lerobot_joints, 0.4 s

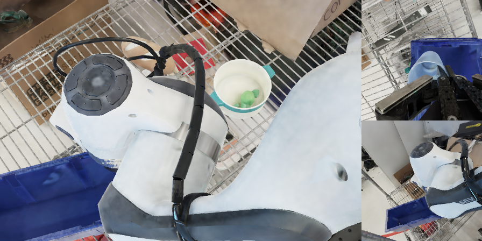R joints 22 31 1 -110 -10 144 -37, 600 251 157, 10 -4 -99, -92 38 -11, 5. Camera 340 332 864, 35 -26 -90, -60 -80 0
{"j1.pos": 22.4, "j2.pos": 31.0, "j3.pos": 1.4, "j4.pos": -109.5, "j5.pos": -9.9, "j6.pos": 144.1, "j7.pos": -36.6, "grip.pos": 6}

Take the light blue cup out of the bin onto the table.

{"j1.pos": 21.2, "j2.pos": 28.6, "j3.pos": 2.3, "j4.pos": -111.6, "j5.pos": -9.0, "j6.pos": 143.4, "j7.pos": -39.1, "grip.pos": 0}
